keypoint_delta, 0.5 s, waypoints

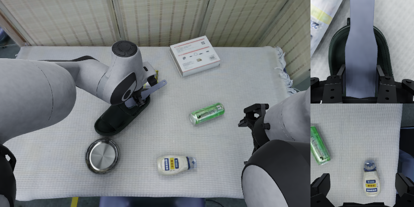R 225 438 72, 1 100 1, -2 1 -100, 85. L -78 716 308, 0 100 -3, 53 -2 -85, 35. Camera 765, 1 93 37, 100 -1 0

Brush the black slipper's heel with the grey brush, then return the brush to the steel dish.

L500514503481501536519499476
